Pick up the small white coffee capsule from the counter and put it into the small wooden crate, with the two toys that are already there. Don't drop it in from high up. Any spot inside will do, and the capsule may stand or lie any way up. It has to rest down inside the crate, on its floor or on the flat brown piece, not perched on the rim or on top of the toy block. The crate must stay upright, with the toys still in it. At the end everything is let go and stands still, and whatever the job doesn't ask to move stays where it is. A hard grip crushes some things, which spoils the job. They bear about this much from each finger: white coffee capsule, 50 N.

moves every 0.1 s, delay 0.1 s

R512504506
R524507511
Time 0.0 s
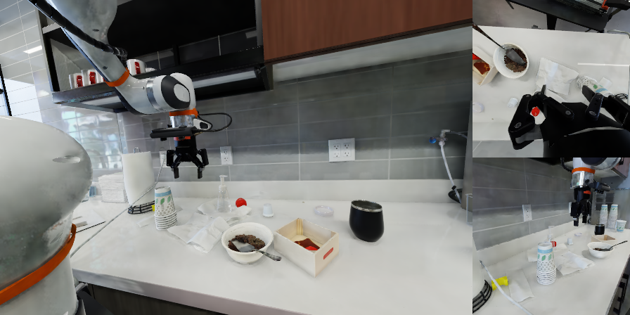C506 R457535387497600499403497523090e432424281

R536511518
R546513523
R551514526
R553514527500497498500
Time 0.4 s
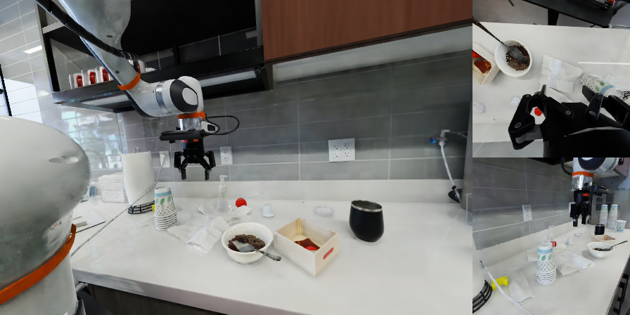C506 R466538391496600499403496524090e435424286

R553514528500497498500
R552513528500497498500
R552513528499497498500
R552513528499497498500
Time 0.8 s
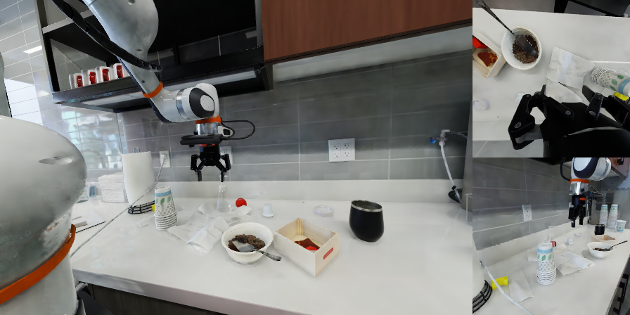C506 R479542397496600500403497523090e440425297

R552513528500497498500
R552514528500497498500
R553514528500497498500
R553514528500497498500
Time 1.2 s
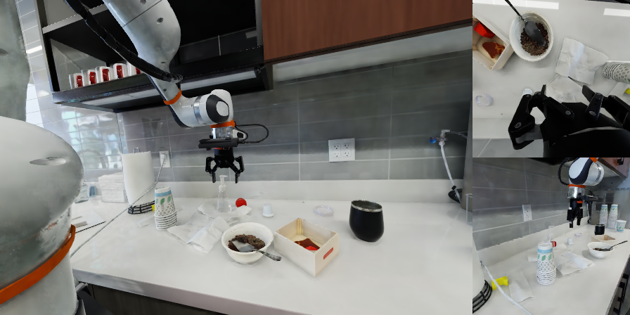C506 R492546403497600500403497522090e446427307

R553514528500497498500
R552515528500497498500
R552517528500497498500
R551518528500497498500
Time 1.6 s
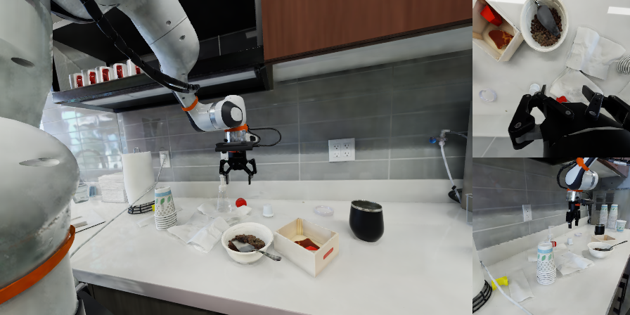C506 R505550409498600499402498521090e452431317

R551520528
R550522528
R549524527
R546524526
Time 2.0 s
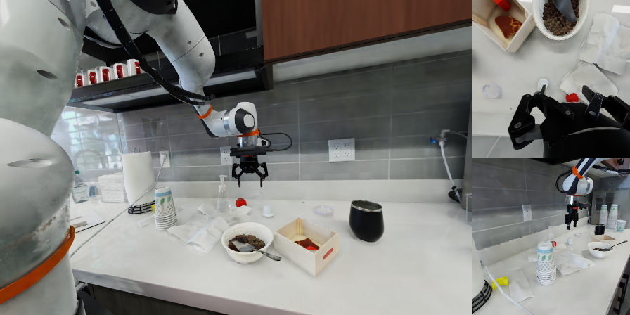C506 R517557414499600499402500520090e458437325

R535519522
R530517520
R525515518
R523513517
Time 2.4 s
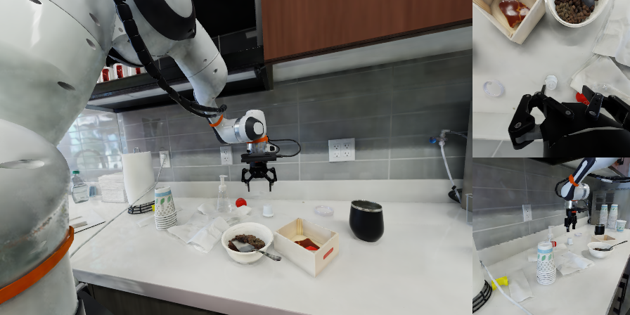C506 R525563418500600498402500520090e464443332

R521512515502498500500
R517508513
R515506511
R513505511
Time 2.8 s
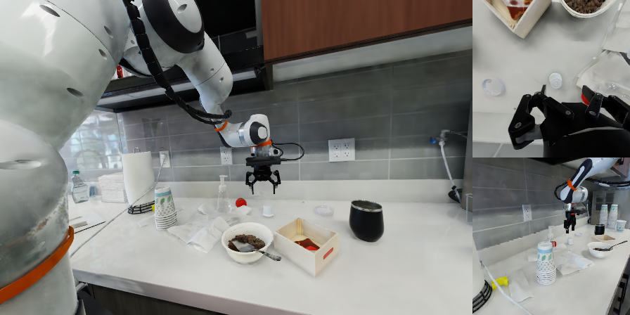C506 R529567420500600498402501519090e466447335

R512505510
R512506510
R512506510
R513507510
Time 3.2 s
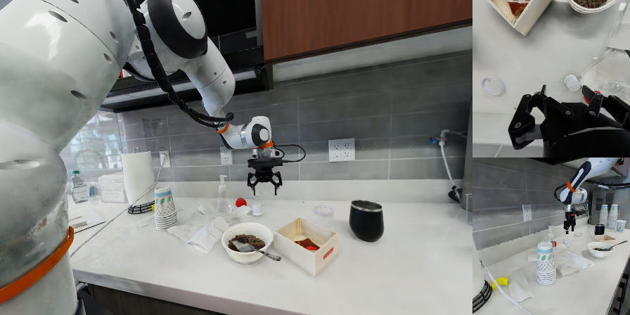C506 R531569421500600498402501519090e468449336

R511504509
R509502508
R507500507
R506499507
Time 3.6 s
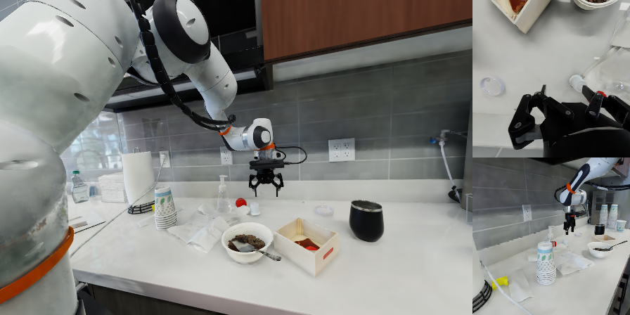C506 R532570422500600498402501519090e469450338

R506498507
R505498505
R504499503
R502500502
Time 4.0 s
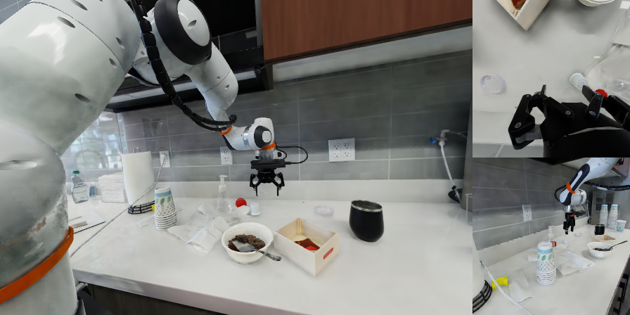C506 R534569423500600499402500518090e469451338

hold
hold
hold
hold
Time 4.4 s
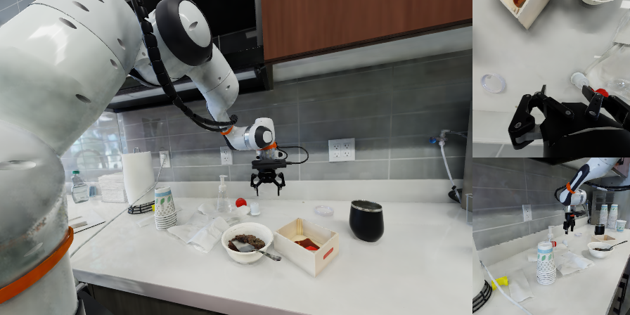C506 R534570424500600500402500518090e469451338

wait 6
R496500500500507500485
R492501502500513500485
R487502503500521500488
R483503504499526500500
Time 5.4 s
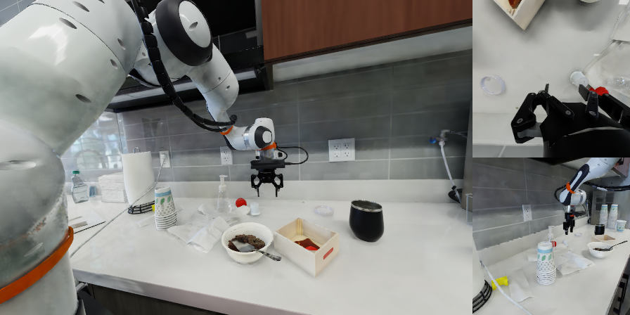C506 R533570425499600500404499526074e469451338

R479504504499528499500
R479505503499530499500
R479505501499530499500
R479504500499531499500
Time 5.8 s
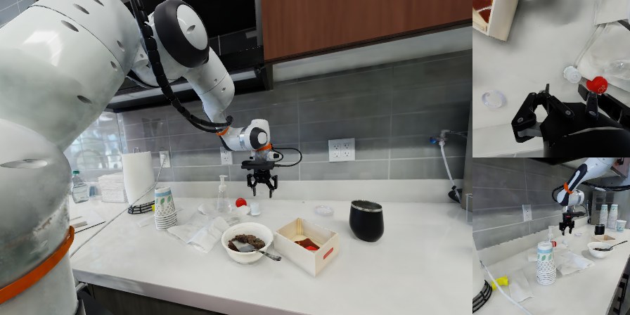C506 R527571428498600501414498551074e466451340

R480505499498531498500
R481505499498531498500
R482507498499531498500
R484510498499531499500
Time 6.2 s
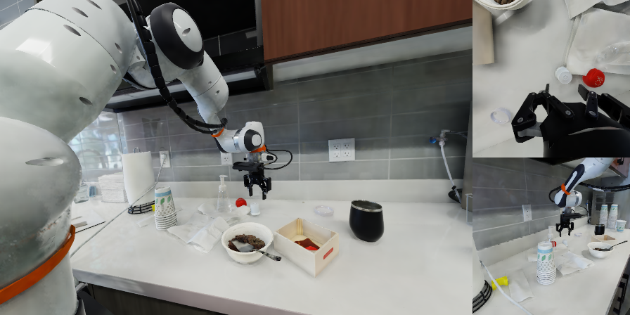C506 R521572430499600500433499574074e463451342

R487513496499531499500
R490516495499531499500
R494518495499529498500
R496519495498528498500
